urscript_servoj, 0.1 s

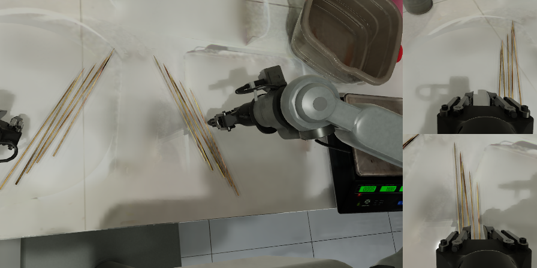R joints 30 26 -75 124 145 -39 58, 383 -165 55, 18 15 -97, 34 -94 -8, 26. L joints 150 0 -99 -131 -95 42 -24, 378 264 74, 48 -22 -85, -40 -92 1, 26. Camera 140 203 841, 24 -38 -89, -9 -93 37
servoj([0.5247, 0.4616, -1.3127, 2.1592, 2.5275, -0.6888, 1.0138]) # right
rq_move(181) # right
servoj([2.6222, -0.0072, -1.7282, -2.2836, -1.6562, 0.7265, -0.4195]) # left
rq_move(181) # left

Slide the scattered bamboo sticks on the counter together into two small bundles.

servoj([0.5921, 0.4861, -1.3746, 2.1561, 2.5457, -0.6877, 1.0479]) # right
rq_move(182) # right
rq_move(183) # left
